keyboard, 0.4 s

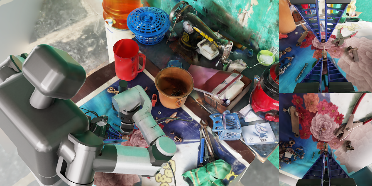R -56 1477 767, 1 100 1, -13 1 -99, 14. L -91 1531 770, 92 38 -14, -15 0 -99, 15. Camera 1540, 0 83 55, 100 0 0

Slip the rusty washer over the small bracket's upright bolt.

R> a2 f12 s1 x6 L> x15
